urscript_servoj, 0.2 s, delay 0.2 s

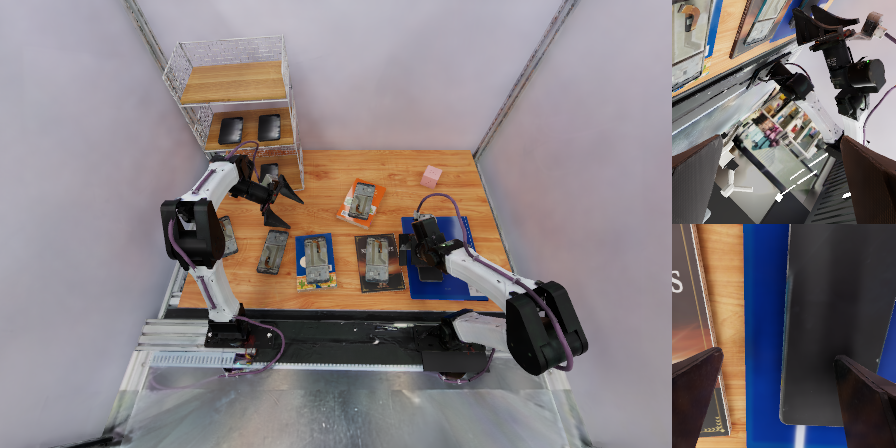R joints 21 72 32 -24 11 18, 243 -245 38, 50 -3 -87, 0 -100 3, 83. L joints 0 113 92 -77 56 -23, 324 157 189, -7 -84 -55, 49 -51 71, 84. Camera -114 11 864, 51 2 -86, 2 -100 -1
servoj([0.3716, 1.2621, 0.5653, -0.4144, 0.1927, 0.3097]) # right
rq_move(2) # right
servoj([0.0047, 1.9708, 1.6095, -1.3452, 0.9815, -0.4001]) # left
rq_move(0) # left

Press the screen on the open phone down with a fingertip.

servoj([0.3745, 1.2588, 0.5599, -0.4203, 0.1922, 0.3104]) # right
rq_move(0) # right
